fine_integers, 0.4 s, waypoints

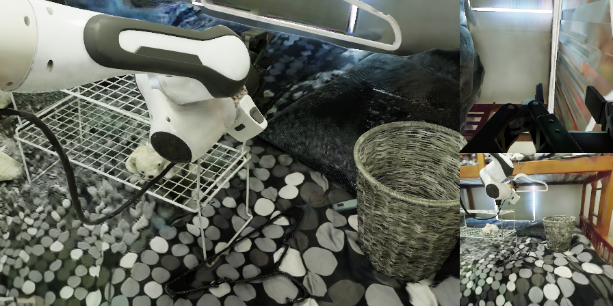R 645 340 498, 73 68 2, -1 -2 100, 50. Camera 263 -499 968, 27 74 -62, 94 -34 0
64492,34005,49822,7570,17121,17547,4981

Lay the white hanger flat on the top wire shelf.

73143,41141,50170,7548,16925,17560,4962
